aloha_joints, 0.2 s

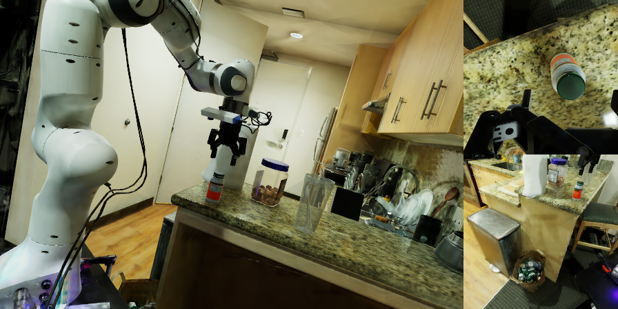R joints 6 -9 2 -122 -1 115 -2, 508 71 150, 5 -1 -100, -17 99 -2, 87. Camera -211 -669 341, 71 69 -15, 70 -66 26
[0.099, -0.158, 0.043, -2.137, -0.012, 2.015, -0.038, 0.99]

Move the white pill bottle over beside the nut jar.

[0.106, -0.121, 0.051, -2.093, 0.002, 2.018, -0.017, 0.99]
